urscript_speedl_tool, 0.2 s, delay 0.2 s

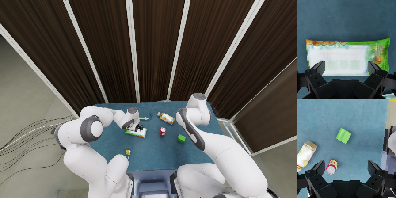R 279 829 420, -1 100 -3, 4 -3 -100, 85. L -116 1068 502, 0 100 0, -97 0 24, 85. Camera 1128, 0 77 63, 100 0 0

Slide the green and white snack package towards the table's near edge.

speedl(in_tool([0.000, 0.000, 0.000, 0.00, 0.00, 0.00]), a=5) # right
rq_move(0) # right
speedl(in_tool([0.032, -0.041, 0.027, 0.00, -0.01, -0.08]), a=5) # left
rq_move(0) # left
